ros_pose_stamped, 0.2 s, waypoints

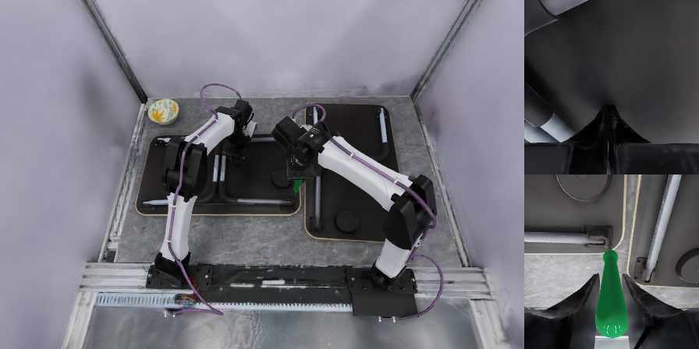R 272 -57 166, 32 3 -95, 2 -100 -2, 21. L 414 155 23, 10 -3 -99, -35 -94 -1, 0. Camera -134 17 944, 47 4 -88, 2 -100 -3
right_pose: {position: {x: 0.2720, y: -0.0565, z: 0.1658}, orientation: {x: -0.986, y: -0.008, z: -0.164, w: 0.012}}
right_gripper: {position: 0.0212}
left_pose: {position: {x: 0.4144, y: 0.1553, z: 0.0234}, orientation: {x: 0.983, y: -0.178, z: 0.050, w: 0.006}}
left_gripper: {position: 0.0000}

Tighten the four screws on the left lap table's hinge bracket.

right_pose: {position: {x: 0.2704, y: -0.0560, z: 0.1571}, orientation: {x: -0.980, y: 0.140, z: -0.144, w: -0.006}}
right_gripper: {position: 0.0000}
left_pose: {position: {x: 0.4137, y: 0.1556, z: -0.0016}, orientation: {x: 0.983, y: -0.178, z: 0.041, w: 0.005}}
